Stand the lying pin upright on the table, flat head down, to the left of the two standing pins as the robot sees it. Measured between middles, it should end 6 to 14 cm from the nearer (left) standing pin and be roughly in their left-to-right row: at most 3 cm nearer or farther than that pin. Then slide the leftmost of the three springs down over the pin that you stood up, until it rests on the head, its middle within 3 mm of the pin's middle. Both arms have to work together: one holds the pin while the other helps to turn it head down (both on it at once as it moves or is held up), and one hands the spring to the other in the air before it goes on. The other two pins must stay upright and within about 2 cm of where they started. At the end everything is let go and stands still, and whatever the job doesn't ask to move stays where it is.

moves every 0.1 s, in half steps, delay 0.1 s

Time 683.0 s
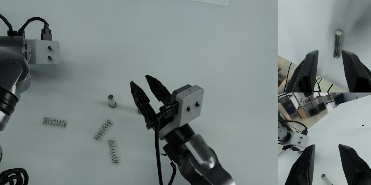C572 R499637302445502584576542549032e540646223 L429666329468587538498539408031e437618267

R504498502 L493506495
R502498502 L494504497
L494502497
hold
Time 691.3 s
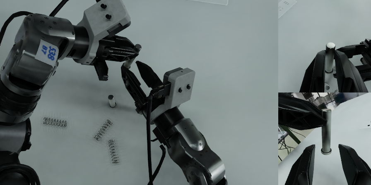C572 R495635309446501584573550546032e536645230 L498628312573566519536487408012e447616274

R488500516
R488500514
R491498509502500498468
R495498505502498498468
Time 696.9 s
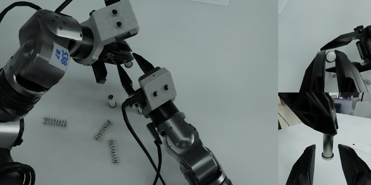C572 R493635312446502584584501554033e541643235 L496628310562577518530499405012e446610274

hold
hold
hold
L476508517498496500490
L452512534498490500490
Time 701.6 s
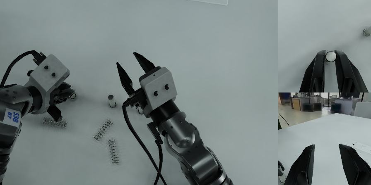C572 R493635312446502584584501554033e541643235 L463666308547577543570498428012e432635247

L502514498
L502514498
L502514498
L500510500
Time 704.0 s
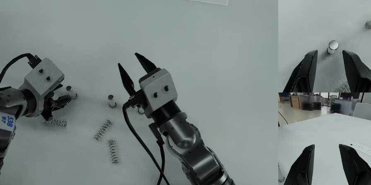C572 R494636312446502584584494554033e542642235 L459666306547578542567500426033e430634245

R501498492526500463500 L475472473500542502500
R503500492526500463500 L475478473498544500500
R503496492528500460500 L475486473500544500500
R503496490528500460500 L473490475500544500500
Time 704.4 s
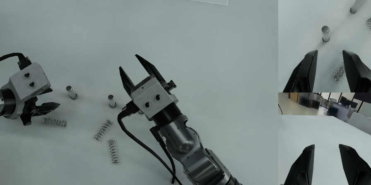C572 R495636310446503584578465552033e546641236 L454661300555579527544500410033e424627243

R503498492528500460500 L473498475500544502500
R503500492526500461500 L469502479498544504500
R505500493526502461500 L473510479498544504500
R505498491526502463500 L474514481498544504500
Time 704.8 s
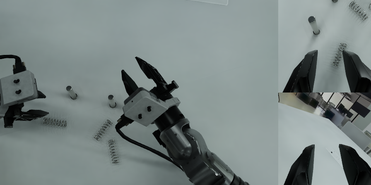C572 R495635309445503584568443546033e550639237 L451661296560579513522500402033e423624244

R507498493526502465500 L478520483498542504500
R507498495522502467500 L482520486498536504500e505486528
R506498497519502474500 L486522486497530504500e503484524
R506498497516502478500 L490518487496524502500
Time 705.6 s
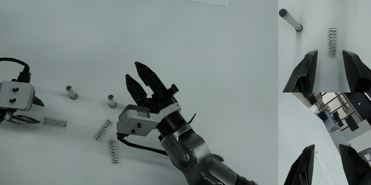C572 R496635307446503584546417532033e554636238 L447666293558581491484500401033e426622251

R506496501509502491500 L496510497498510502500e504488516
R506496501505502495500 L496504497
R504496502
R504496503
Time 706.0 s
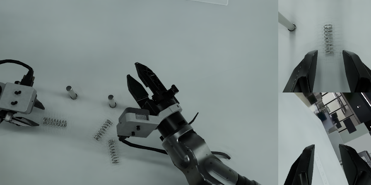C572 R496635307445503584541414530033e555635238 L447668292555582486477498403033e427622253

R504496503 L498496504
R504498503 L498496504
R504498503 L498498502
R502498502
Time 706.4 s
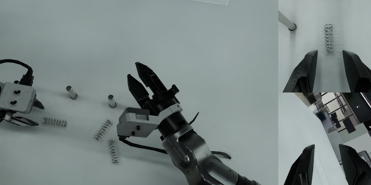C572 R497635307446502584541414529033e555635238 L446668292556582486478499402033e427622254

hold
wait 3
L504516500500496500495
L508528497500494500495
L507528495498494500500
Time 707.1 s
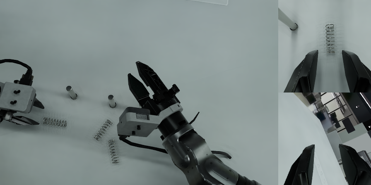C572 R497635307446502584541413528033e555635238 L447668293557582488480500402031e427622253

L505528493
L505526495498496500500
L505528495
L505522495e500496502
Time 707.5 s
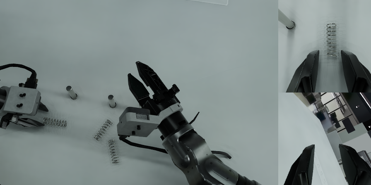C572 R497635307446502584541413528033e555635238 L448672292557581489483499402029e427623253

L503520496498498502500e498494502
L505516493
L507518495
L505516495
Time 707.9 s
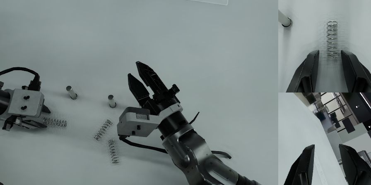C572 R497635307446502584541413528033e555635238 L449676292557582490484499401029e427623253

L503514496
L502510498500502500470
L502506498500502500470
L502504498498502500484
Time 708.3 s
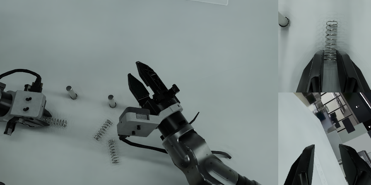C572 R497635307446502584541413528033e555635238 L449677292557582490484499401016e428624254

L502504496498500500485
L502504496498500500485
L502504496
L500504496
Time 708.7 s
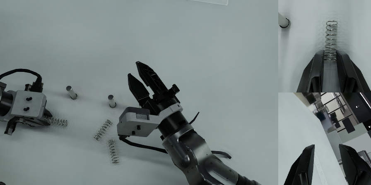C572 R497635307446502584541413528033e555635238 L449677292557581490484499401015e428624254

L500504496
L500504496
L500504496
L500504496
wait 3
R502500498505500491500 L502472500
R504500498512500482500 L506444503
R502500496510500483500 L509442507
R497498494512498480500 L525434521503490490490
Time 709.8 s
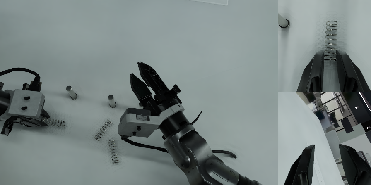C572 R498635307447502585537410525033e555635238 L449673291556582489484497401015e426621252

R499498494514498478500 L531430526502482486490
R499500492517498474500 L536418532504476481490
R499500492517498474500 L546422535504474479490
R499498492519498474500 L553426538504474479490
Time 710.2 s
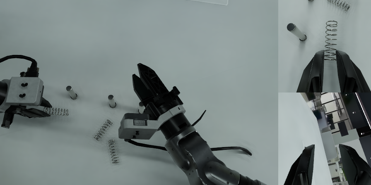C572 R498635306447502585525405518033e557633239 L453662295562578494494497400015e424617252

R501498492517498472500 L555428542502474480490
R501500492517498472500 L560430543504474481490
R501500494517498472500 L564436543504472481490
R501500494517498474500 L563442539504474481490
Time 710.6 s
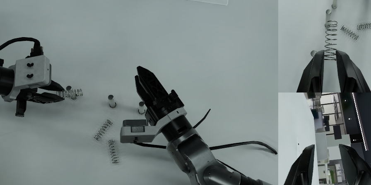C572 R499635305447502585509401508033e558632240 L463653301569572504509497400015e424615253

R501500494519500472500 L567446538504472479490
R503500492521500469500 L571448536501472478490
R503498494517500474500 L564454531502476482490
R503498494517498474500 L559460521502476482490
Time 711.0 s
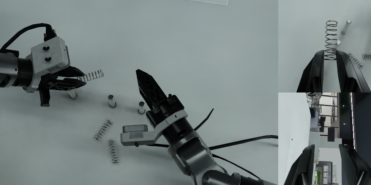C572 R499635304447502585490401496033e559630241 L476645307576563516526493404015e426616256

R501498494515498476500 L552466514504476483490
R502500496515500476500 L550466510504478483490
R502500496512500482500 L535472508505484487490
R502498498510500485500 L528476501505486489490
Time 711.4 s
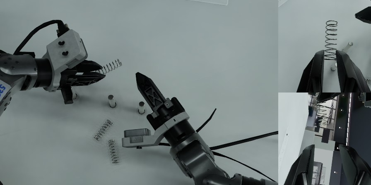C572 R499635303447502585479403489033e560629241 L483643308577558525537491407015e428619257

R504500498510500485500 L524478497505488489490
R504498500508500485500 L521478493505488489490
R504500500509500487500 L518478496505490489490
R502500500507500489500 L516478496505492491490
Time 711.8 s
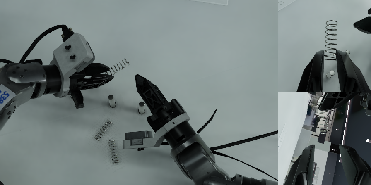C572 R500635303447502585471406484033e561628241 L487642307577555532544489411015e429622256

R502500498507500491500 L516480498505494491490
R504500500507500489500 L516482498505492491490
R504500502507502489500 L514482496505492491490
R502500502503502492500 L510482499505496495490
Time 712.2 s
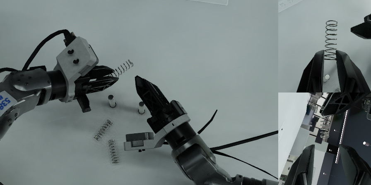C572 R500635302446502584466408480033e561627242 L489642306578552536548487413015e429624255

L506482501506498497490
L504484503
L504484503
R500496500 L502484504
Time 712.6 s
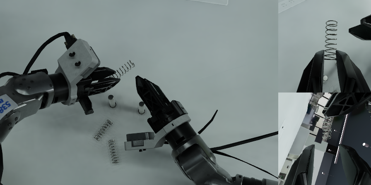C572 R500635302447502585465408481033e561627242 L489641305577552537550487414015e429624255

L503484506505500495490
L502486504
L502490504
L502496500
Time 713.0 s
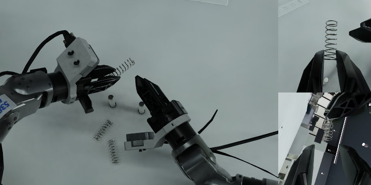C572 R500635302447502585465409480033e561627242 L489640306578550538550488414015e429624255

hold
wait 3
R490496515
R481492524
R479496531
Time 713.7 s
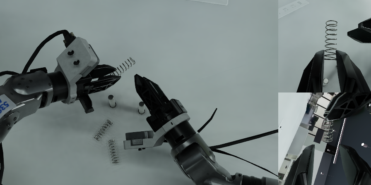C572 R498634304446501584465409479033e560627243 L490639306578550538549489414015e429624255

R485498528
R492500521
R494500519
R494500517
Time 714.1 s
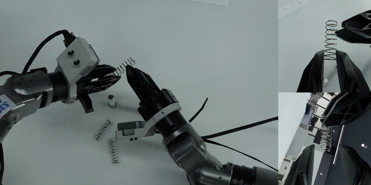C572 R496633307447502584464409479033e557627246 L490639306578550538549489414015e429624255

R492498517
R492500517
R492500519
R494498517
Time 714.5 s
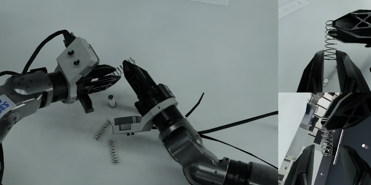C572 R494634310447503585464409480033e555627248 L490639306578550538549489414015e429624255

R499498510500500502467
R501498506500500502467
R500498504500500502481
R500498504500500502488
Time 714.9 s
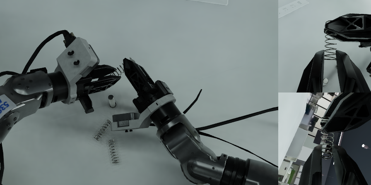C572 R493633311446502584464409480014e555627249 L490640306578550538549488414015e429624255

R500498504500502502488
R500498504500502502488
hold
hold
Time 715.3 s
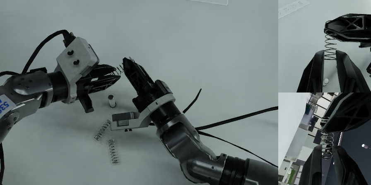C572 R493633311446502584465409479014e554627249 L490640306578550539550489414015e429624255

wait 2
L500500500498502500521
L502500500498502500521
L500500500500500502517
R498504496 L497500504
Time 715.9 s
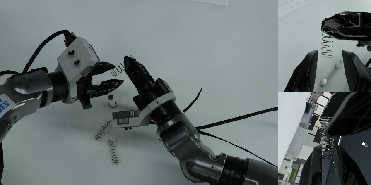C572 R494633312448501585465409480014e554627249 L490639306579550537548488413035e429624255

R498504496
R498502496
R498502496
R498502496488498518490 L498494500498502504500
R500502498476498537490 L498488498499506508500
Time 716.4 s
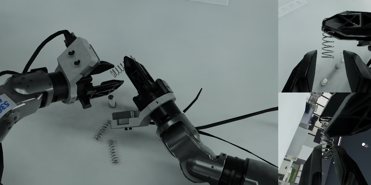C572 R494634311447502585466408481014e554628248 L490639306578551537549489413035e429623256

R500496500459500563490 L498482498497510512500
R500490502451500580490 L500482496494512517500
R500490502446500589490 L502482498494512519500
R500488504445500593490 L504486498492510521500
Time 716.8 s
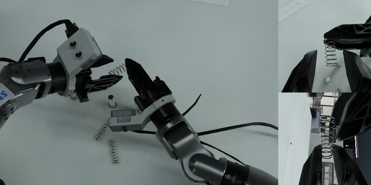C572 R494635311447504585508401509014e553632244 L490634306575557533544494410035e430618260

R498488504445500593490 L506490501492510521500
R498486502445500593490 L509492505492510521500
R500488502445500593490 L511496509492510521500
R502490502448500587490 L513500510492510521500
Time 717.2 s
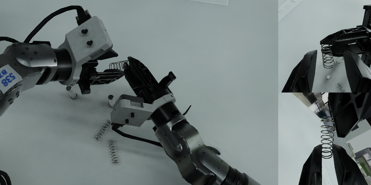C572 R494635312447503585557427538014e549637240 L493629307571566526537496407035e434612266

R498490500465498561490 L507506507494506515500
R498494500470498550490 L505510507494504515500
R498496498471498546490 L507506509495504513500
R496498497469498548490 L511500511499504512500
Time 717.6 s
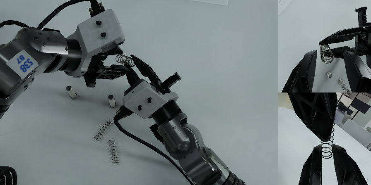C572 R495635312447502585576457549014e546640237 L494629308567571521533497406035e437608270

R496498497473498544490e472516485 L509504509499504510500
R493496495475498541490e472514485 L509504509499504508500
R494496497475498541490 L509502511499504508500
R494496497478496537490 L509502509499504508500
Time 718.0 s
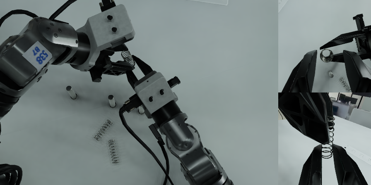C572 R495635312447502585584486552014e541643235 L496630309563575519531498405035e441605272

R491496495487496524490 L507500507501502506500
R491498493493496511490 L502502504
R489500493
R489498493 L502498504
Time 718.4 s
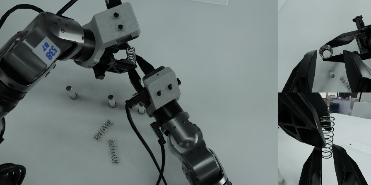C572 R495635312447502585585500553014e540643234 L497630309561577517530498404035e442604273

R489498493
R489498493
R489498493
R491498495
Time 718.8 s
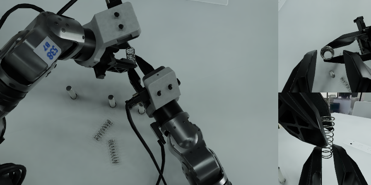C572 R495635312447502585585501553014e539643234 L497630310561577518530498405035e443604273

R494498497
hold
hold
hold
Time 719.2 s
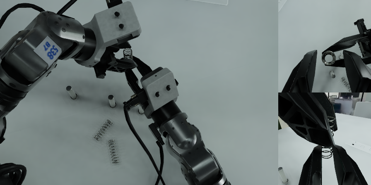C572 R494635311446502584584501554014e539643234 L497630310561577518530499405035e443604273

hold
L500496500
L500492502
L500494502498500500464
L498498502498500500464
L498502500498500500478
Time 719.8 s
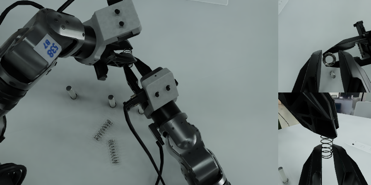C572 R494635311446502584584501554014e539643234 L497628310561577518530499405018e443603273

L500502498500500500485
L500502498500500500485
L500500498500500500485
hold
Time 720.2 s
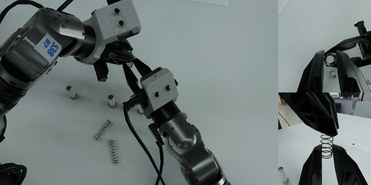C572 R494635311446502584584501554014e539643234 L497628310561577518530499405015e443603273

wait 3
R502500500500500500525
R502500500500500500525
R502500500500500500518
hold
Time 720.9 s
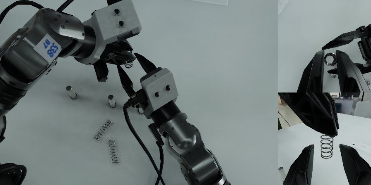C572 R494635311446502584584501554036e539643234 L497628310561577518530499405015e443603273

hold
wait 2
L480504517500496500490
L460506533500494500490
L436516534500484500490
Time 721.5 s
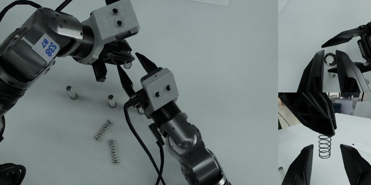C572 R494635311446502584584501554037e539643234 L494629312561577518531498405015e441603272

L424522523500478502490
L435518510502478500490
L443516499504480500490
L442520489504480498490
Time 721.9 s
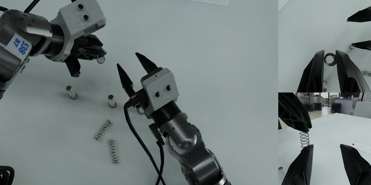C572 R494635311446502584584501554037e539643234 L482633315557578525543497410015e435604268

L444518487504482498490
L450520484504482498490
L452524484506480497490
L454524483504480498490
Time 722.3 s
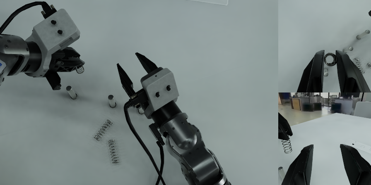C572 R494635311446502584584501554037e539643234 L469641311552579532557497418015e428607260

L471520489506480497490
L483520494508482497490e487524473
L487522495506484497490e491528479
L488514499506486497490
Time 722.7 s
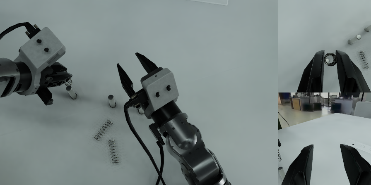C572 R494635311446502584584501554037e539643234 L465646309549579538565497424015e424610254

L488506503506488499490
L494510501504494500490
L500510502
L500512502
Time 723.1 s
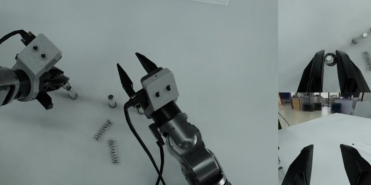C572 R494635311446502584584501554037e539643234 L463649308547578542569498428015e423613252

L500514500
L498516500
L498516500
L498512500
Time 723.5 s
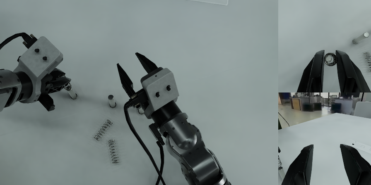C572 R494635311446502584584501554037e539643234 L463651308547577543569498428015e423614252

L498508500
L498506500
L496504500
L496504500
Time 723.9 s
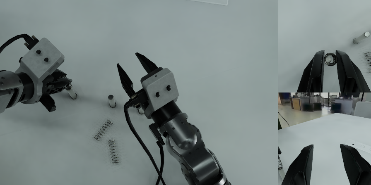C572 R494635311446502584584501554037e539643234 L463652308547577543569498428015e423614251

L496502500
hold
hold
L498506500
L498510500
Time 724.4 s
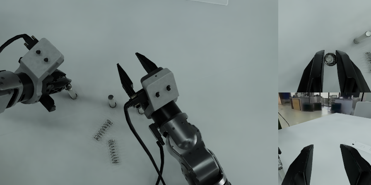C572 R494635311446502584584501554037e539643234 L463652309547577543569498428015e423614251

L500510500
L502510500
L502510500
L500510500
